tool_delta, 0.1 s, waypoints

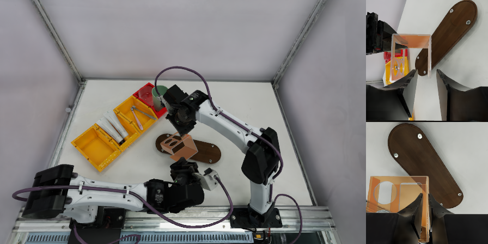R 15 712 417, -20 94 26, 77 -1 64, 11. L 29 701 278, 39 38 84, 43 73 -53, 33. Camera 862, 2 83 55, 100 -3 0

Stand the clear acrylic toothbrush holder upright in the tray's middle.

R503500499501502500489 L465480483507488484499
